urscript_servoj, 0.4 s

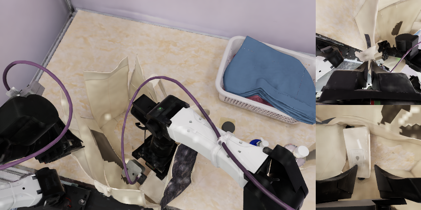R joints 59 115 93 -74 -19 -95, 165 16 86, -35 9 -93, 43 90 -8, 56. L joints -46 45 72 -87 -15 -82, 111 206 265, 53 -18 -83, 50 -73 47, 6. Camera -11 -4 801, 44 9 -89, 24 -97 2
servoj([1.0373, 2.0050, 1.6244, -1.2904, -0.3324, -1.6643]) # right
rq_move(92) # right
servoj([-0.8076, 0.7839, 1.2621, -1.5117, -0.2698, -1.4324]) # left
rq_move(237) # left

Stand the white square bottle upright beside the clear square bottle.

servoj([1.0184, 1.9627, 1.5909, -1.3349, -0.3257, -1.7142]) # right
rq_move(0) # right
servoj([-0.8098, 0.7906, 1.2558, -1.5144, -0.2796, -1.4370]) # left
rq_move(255) # left
